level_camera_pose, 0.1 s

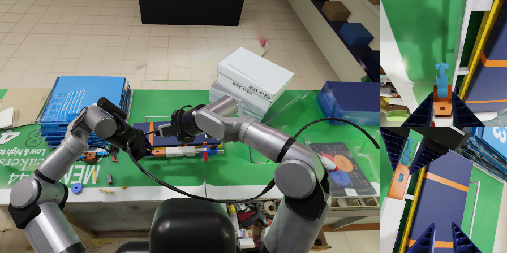R -48 700 492, -55 78 30, -30 -52 80, 22. L -120 786 439, 46 88 9, -11 -4 99, 23. Camera 922, 3 81 59, 100 -4 0
R488675373445578530470448580022 L470697360546588509489496599023

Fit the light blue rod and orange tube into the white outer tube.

R488675373445578530470448580021 L474696360546588509489496599000
